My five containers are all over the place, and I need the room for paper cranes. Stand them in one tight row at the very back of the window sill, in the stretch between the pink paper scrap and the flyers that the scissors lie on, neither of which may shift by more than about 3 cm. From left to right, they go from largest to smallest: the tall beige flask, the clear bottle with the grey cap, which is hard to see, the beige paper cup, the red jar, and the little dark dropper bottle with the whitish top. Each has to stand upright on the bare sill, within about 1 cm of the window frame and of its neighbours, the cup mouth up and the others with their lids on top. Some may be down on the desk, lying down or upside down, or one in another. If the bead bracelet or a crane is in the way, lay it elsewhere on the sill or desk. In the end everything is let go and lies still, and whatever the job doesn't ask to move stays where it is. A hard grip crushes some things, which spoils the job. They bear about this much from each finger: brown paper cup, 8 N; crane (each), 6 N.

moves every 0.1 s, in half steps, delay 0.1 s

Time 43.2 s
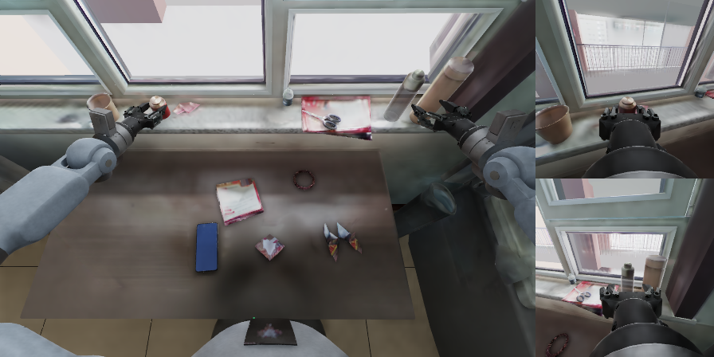C565 R610643377483538591598502518081e638600221 L411666396523540589597500475050e367607248

L585488501502508499490
L562488501501506497490
L552490502501504497490
L563492503502504499490
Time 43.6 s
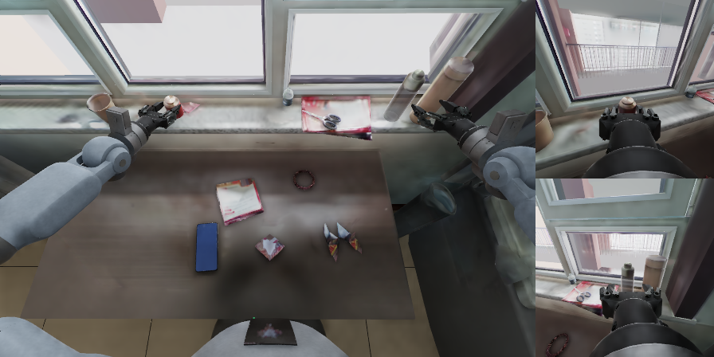C565 R610643377483538591598502518081e638600221 L423665396526540588596500471050e369607251

L585492501501508497490
L558494500501506497490
L550494503501504497490
L562496505500504500490
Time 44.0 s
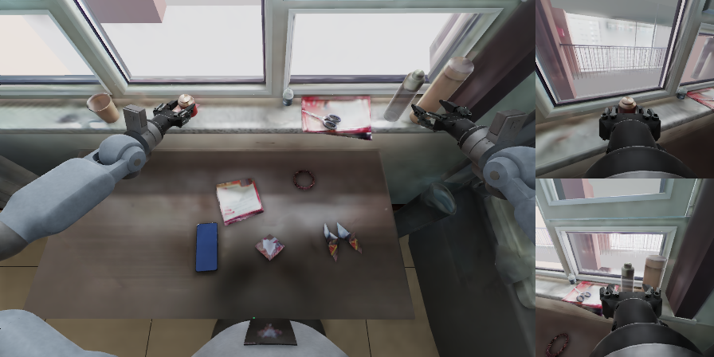C565 R610643377483538591598502518081e638600221 L435665397529539587595500468050e371607256

L583494506500508500490
L556494501
L548498504501504497490
L560500508
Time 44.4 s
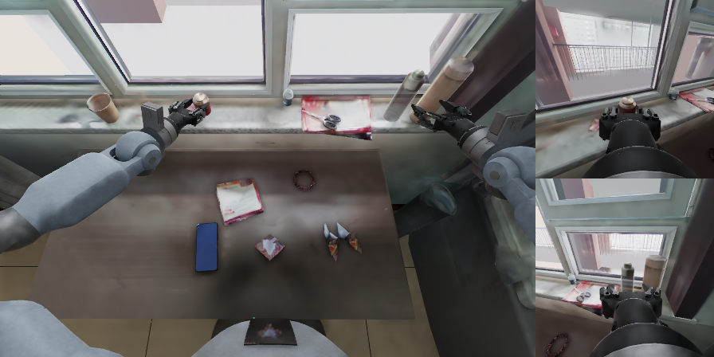C565 R610643377483538591598502518081e638600221 L447665398533539586593500464050e375606262

L580498509499506498490
L551494505
L544498510502504499490e516512522
L556500514502504499490
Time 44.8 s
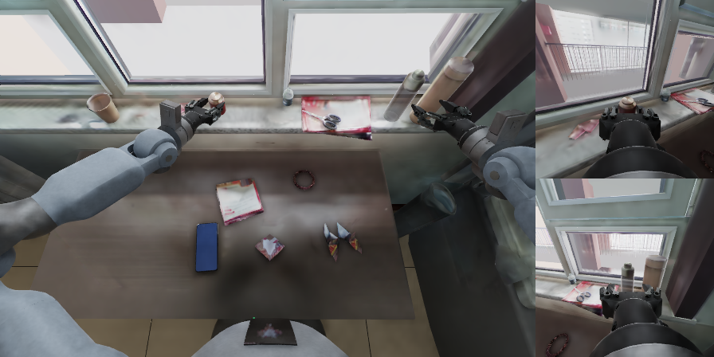C565 R610643377483538591598502518081e638600221 L459665399536539585592500461050e379607268

L577500513499506498490
L546498509
L541500513502502499490
L555502516502504499490
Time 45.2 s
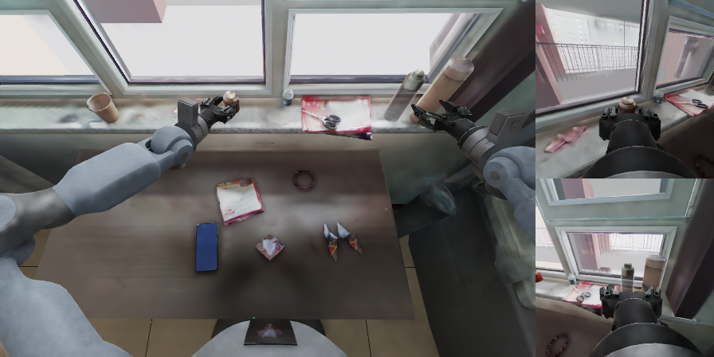C565 R610643377483538591598502518081e638600221 L471666401538539584591500458050e385609274

L576500515499506498490
L545496511
L542498515502502499490
L554504519502504499490
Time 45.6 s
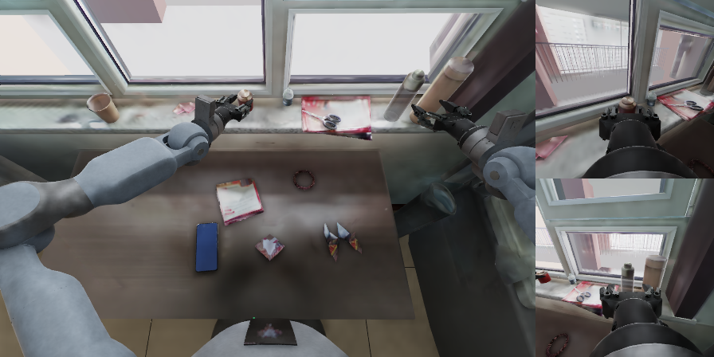C565 R610643377483538591598502518081e638600221 L482667404541539582590500455050e391610280

L569502515499506498490
L543498514
L533496514502502499490
L534500511
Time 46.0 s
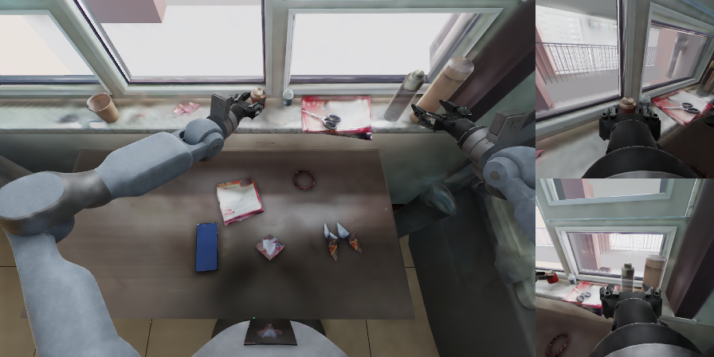C565 R610643377483538591598502518081e638600221 L493668406544539581588500452050e398611285

L535500509499504498490
L526498508
L516496509
L519498506
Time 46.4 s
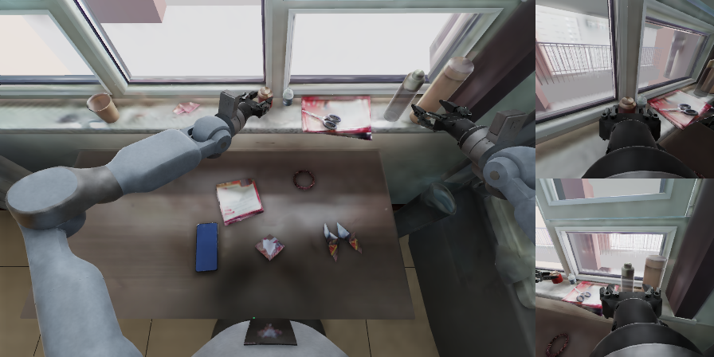C565 R610643377483538591598502518081e638600221 L499668408546539580587500450050e402611287

L517498505
L510498505502502499490
L510498503
L510498503
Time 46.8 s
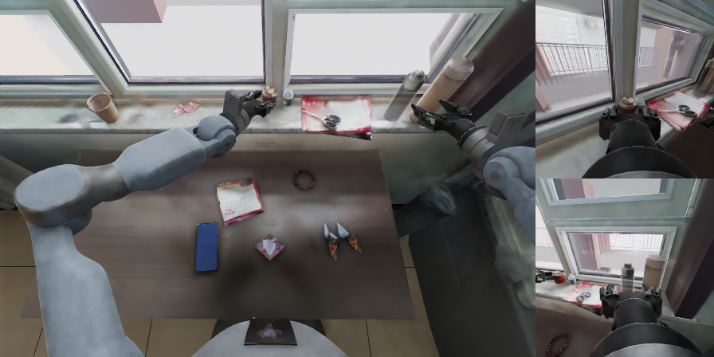C565 R610643377483538591598502518081e638600221 L502668408546539580586500450050e404612288

L511498502
L510498503
L503498503
hold
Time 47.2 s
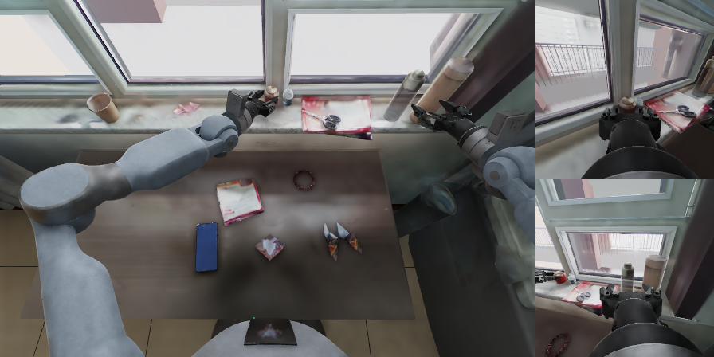C565 R610643377483538591598502518081e638600221 L504668408547539579586500449050e405612289

hold
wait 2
L505504509
L509512514
L510514511
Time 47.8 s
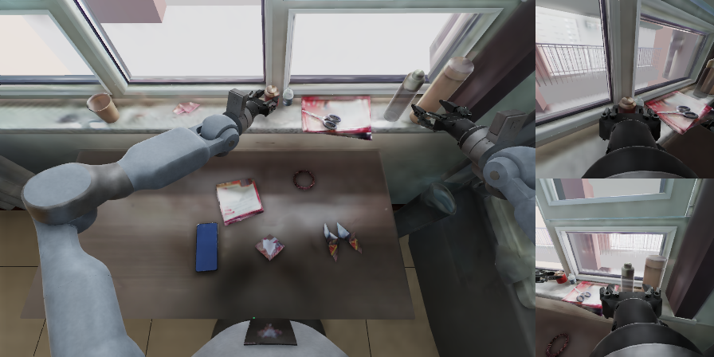C565 R610643377483538591598502518081e638600221 L505669410546539580586500450050e406613289

L506510511
L503506508
L502508506
L503510503
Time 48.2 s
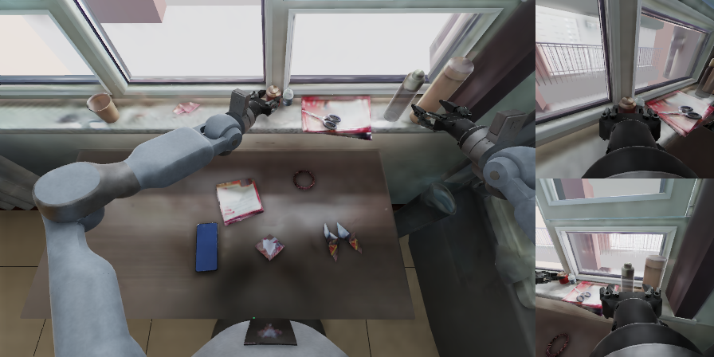C565 R610643377483538591598502518081e638600221 L505671412546539580587500450050e408614291

L503510501e508492505
L503510501e508490505
L503508501
L501504502
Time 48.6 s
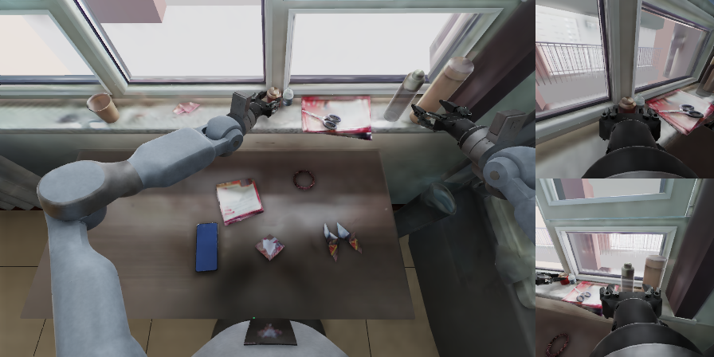C565 R610643377483538591598502518081e638600221 L506673412546538580587500450050e410613291

hold
hold
hold
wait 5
L502502499501500502514
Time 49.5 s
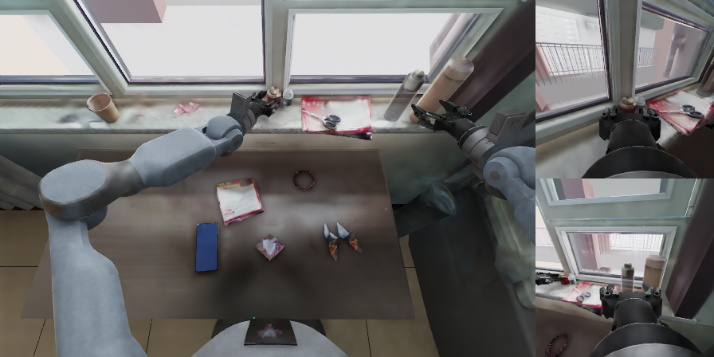C565 R610643377483538591598502518081e638600221 L506673412546538580586500450050e410613291

L502502499501500502506
hold
hold
hold
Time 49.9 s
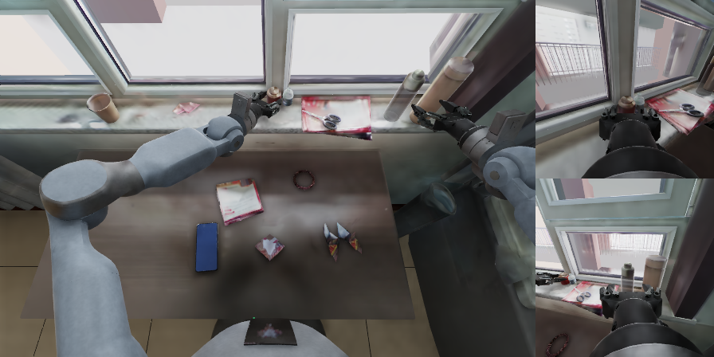C565 R610643377483538591598502518081e638600221 L506674412546539580586500450056e410613291

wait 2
L495494493
L489490487
L485486478
L487484469
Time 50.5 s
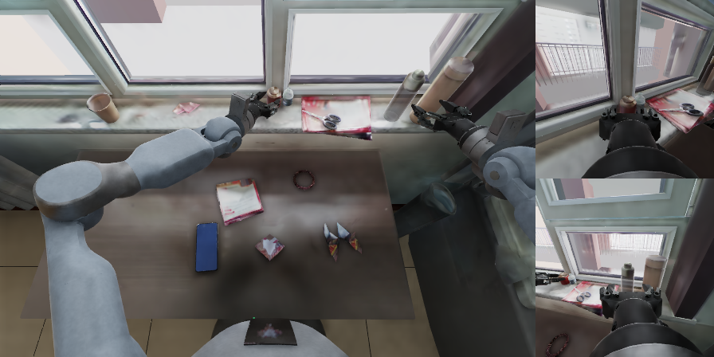C565 R610643377483538591598502518081e638600221 L504672410546538580587501450056e406611290

L485456459
L483428453
L494444470
L508478487
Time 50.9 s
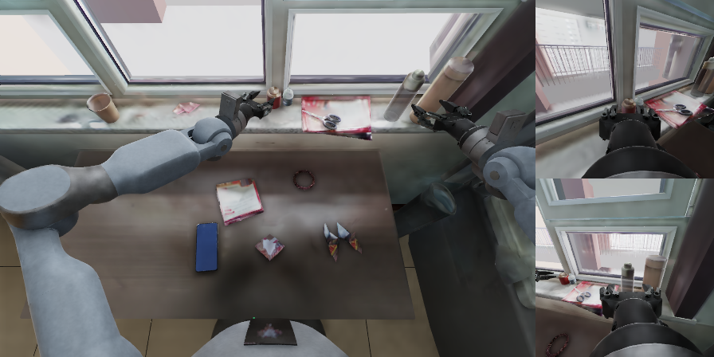C565 R610643377483538591598502518081e638600221 L499661403546538581587501450056e400607286

L506504494
L503504497
hold
hold
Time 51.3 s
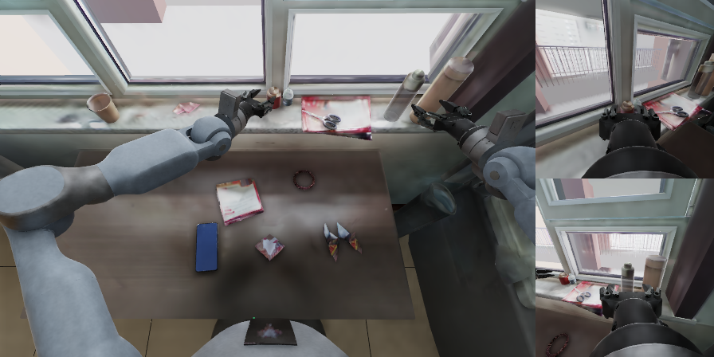C565 R610643377483538591598502518081e638600221 L500662403546538580586501450056e399606285

hold
hold
L473498489
L443494478500498500500
L427490475
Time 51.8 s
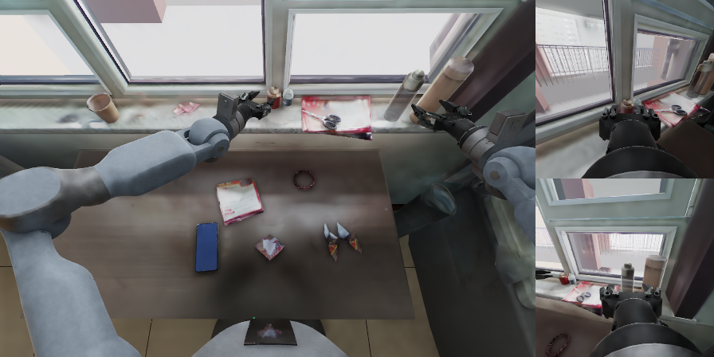C565 R610643377483538591598502518081e638600221 L494662400545539580587500451056e396606283

L460490483
L463492479
L448490474502498499500
L428490473
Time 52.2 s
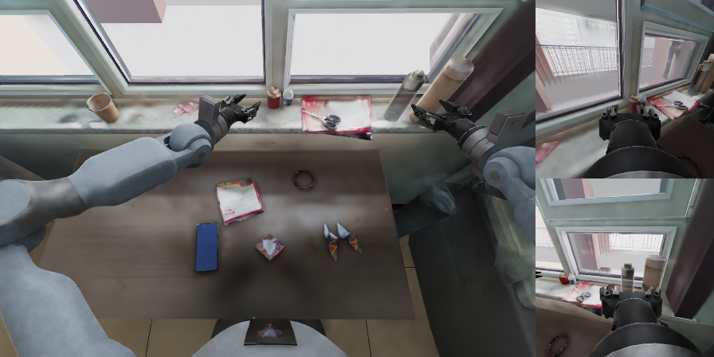C565 R610643377483538591598502518081e638600221 L483661396544538581588500452056e387605276

L461492480
L462490482500500500540
L451488475500500500540
L428490473500498500530
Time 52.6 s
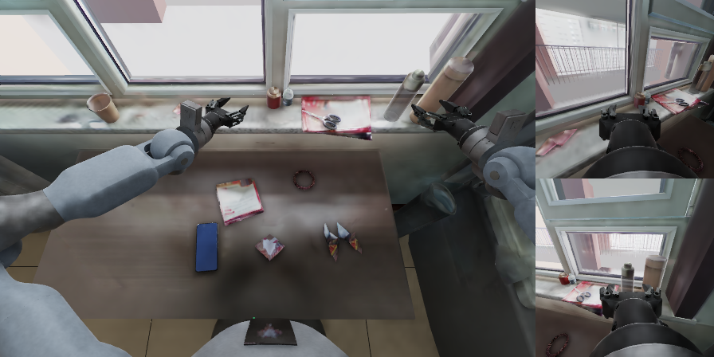C565 R610643377483538591598502518081e638600221 L473660392544539581588500453085e380604268

L459494481500500500511
L462492482
L449490476502500499500
L427490473
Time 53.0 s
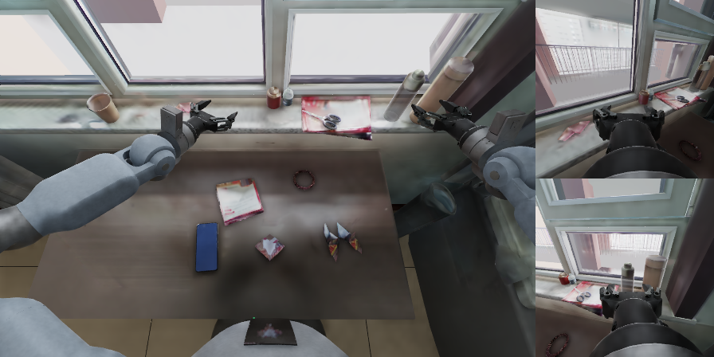C565 R610643377483538591598502518081e638600221 L462659387543538582588500453096e374604259

L459492481
L460490483500498500500
L447490477
L428492477
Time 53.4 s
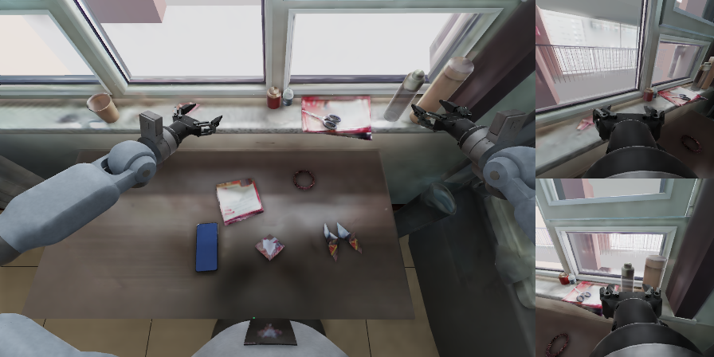C565 R610643377483538591598502518081e638600221 L451658382542539582589499454096e369604250

L457494486
L457494486500498500500
L444492480
L425492480501496502500
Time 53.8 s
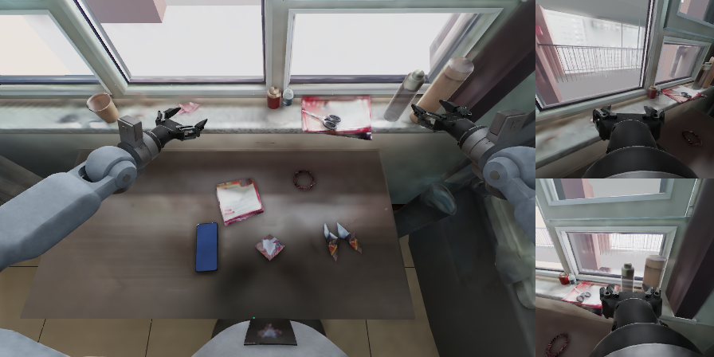C565 R610643377483538591598502518081e638600221 L441657378542539582589499455096e365605241

L454494489
L456494490
L441496485502500499500
L418496485
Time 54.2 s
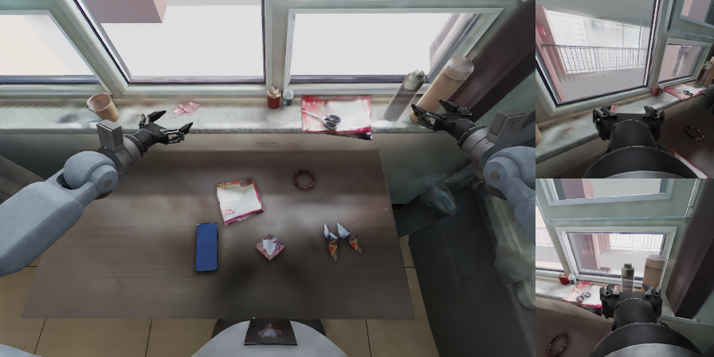C565 R610643377483538591598502518081e638600221 L430657375541539582590500455096e362606233

L447496494500496500500
L447494496
L438494493500498500500
L414496493503494501500
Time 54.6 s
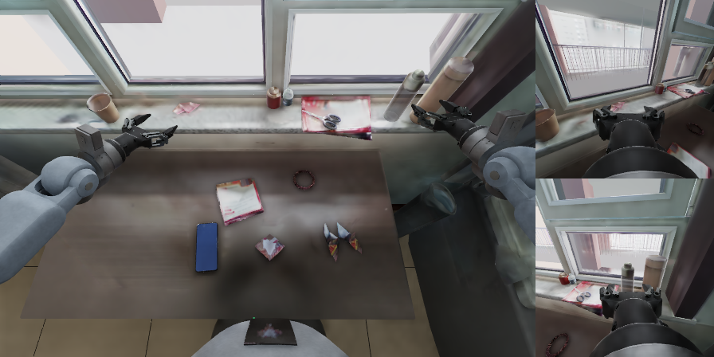C565 R610643377483538591598502518081e638600221 L419657373540539583590499457096e361607227

L444496497
L446498498
L435498498500498500500
L412500498500494500500
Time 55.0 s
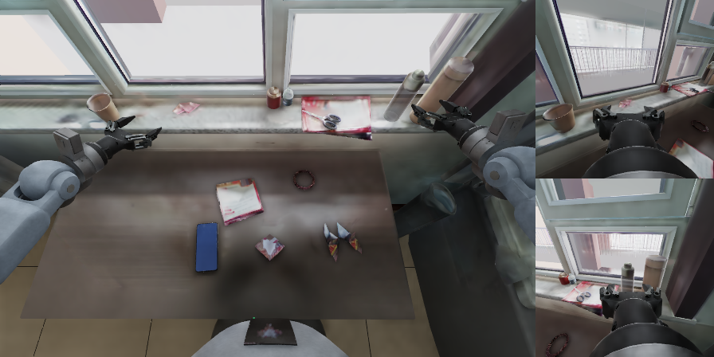C565 R610643377483538591598502518081e638600221 L407657371539539583591499458096e360608222

L441498500
L443500501
L435500502501496502500
L414504504501494502500
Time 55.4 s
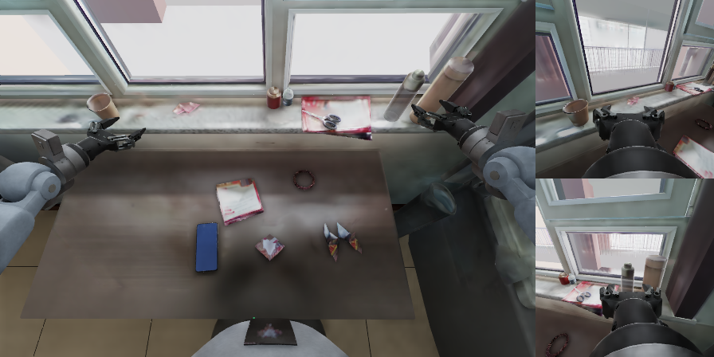C565 R610643377483538591598502518081e638600221 L396658371538539584591499460096e360608220

L443504501
L440506505500496500500
L431508504
L415508505501494502500
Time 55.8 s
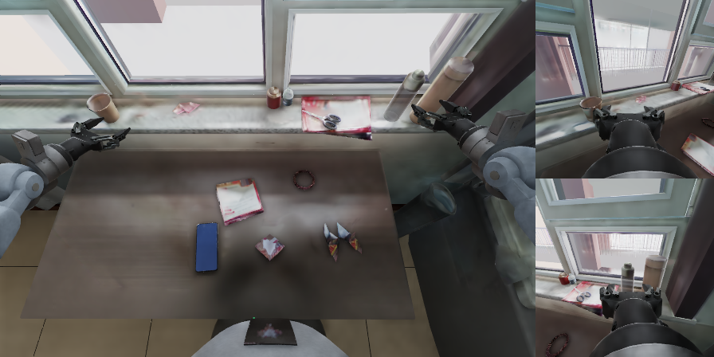C565 R610643377483538591598502518081e638600221 L384658372537539584592499460096e360608220

L440506505501494502500
L444508505
L436508506500498500500
L417508505500494500500
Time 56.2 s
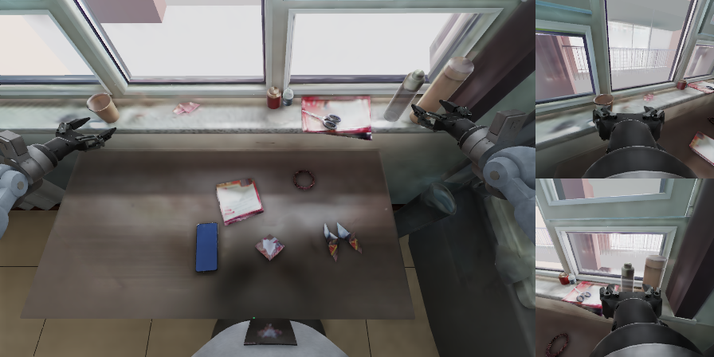C565 R610643377483538591598502518081e638600221 L373660373535538585592499462096e360608222

L439506503
L452506503
L458504502501498502500
L454506502
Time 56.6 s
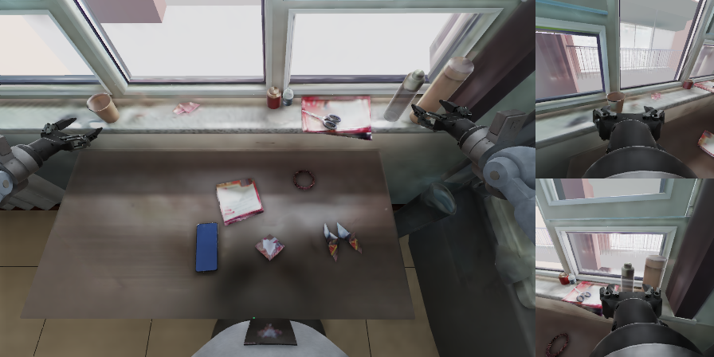C565 R610643377483538591598502518081e638600221 L363661373534538586593500464096e360608225

L465504502
L471504502498498501500
L475502501
L479502501
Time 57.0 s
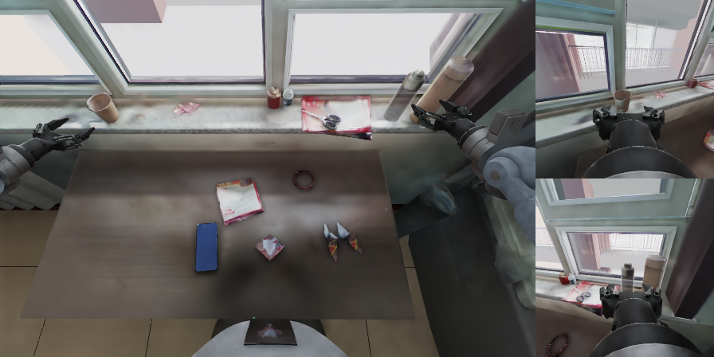C565 R610643377483538591598502518081e638600221 L358661374533539586593500464096e361608227

L481502500
L485500499
L485500499
L485502501
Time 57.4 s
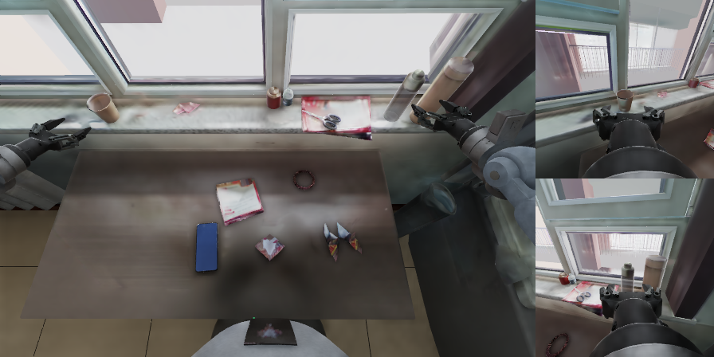C565 R610643377483538591598502518081e638600221 L355661374533539586593500464096e361607228

L485502501500498500500
L489502500
L495500498
L495500498
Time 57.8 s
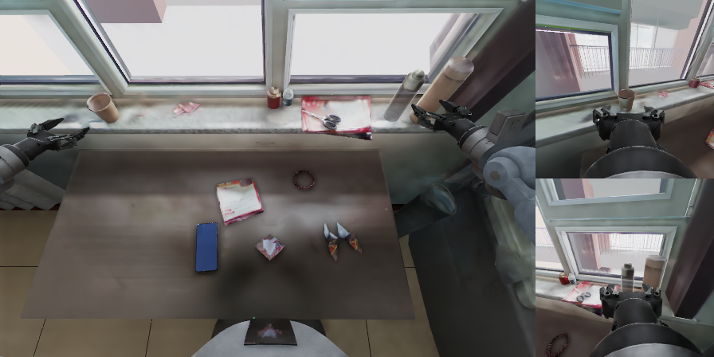C565 R610643377483538591598502518081e638600221 L354662374533539586594499465096e361607228

L496500499
hold
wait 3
L510510526
L521522552
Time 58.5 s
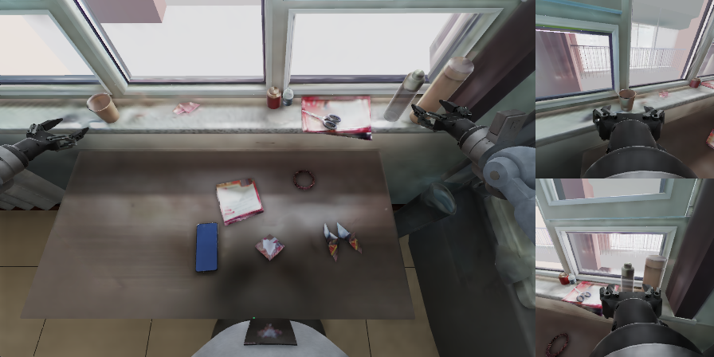C565 R610643377483538591598502518081e638600221 L353662376532539586594499466096e362608231

L522520543
L512522538
L506524547
L514518538
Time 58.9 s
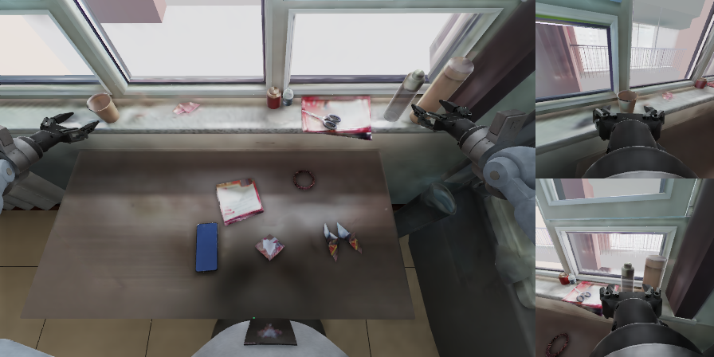C565 R610643377483538591598502518081e638600221 L359667386533539586594499465096e364608240

L508514529500500500495
L500514530500498500495
L512514534500500500495
L507506521502500499495
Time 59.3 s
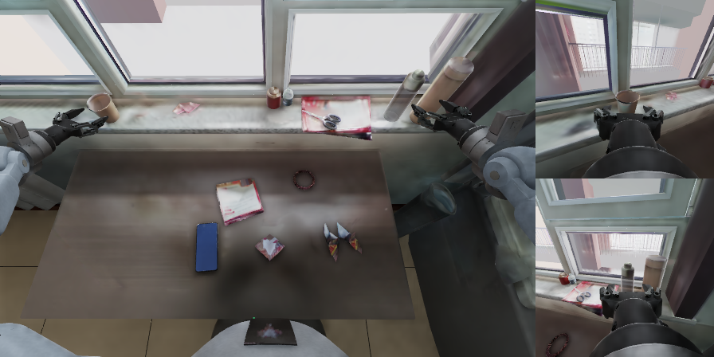C565 R610643377483538591598502518081e638600221 L361670393533539586594499465091e367610248

L501504515502500499495
L504506516500500500495
L509504518500500500495
L505502515500500500495
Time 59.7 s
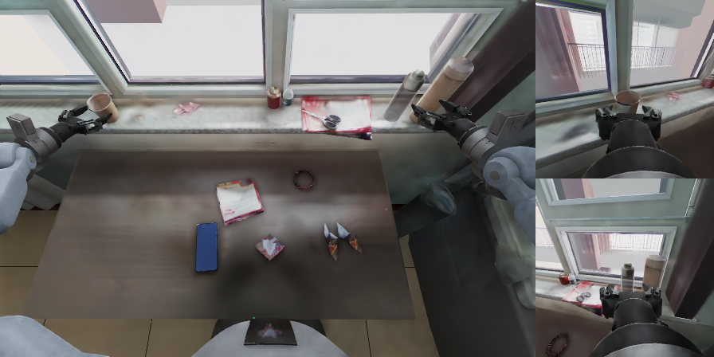C565 R610643377483538591598502518081e638600221 L362671396533539586594500465085e369611252

L502502510
L502502510
L503502509
L504502511
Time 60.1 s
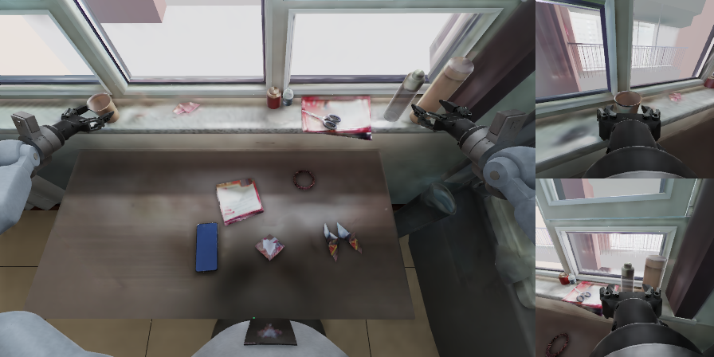C565 R610643377483538591598502518081e638600221 L362673397532540586594500465082e370612254

L504500511
L504500505
L501498502502500499495
L500498500502500499495
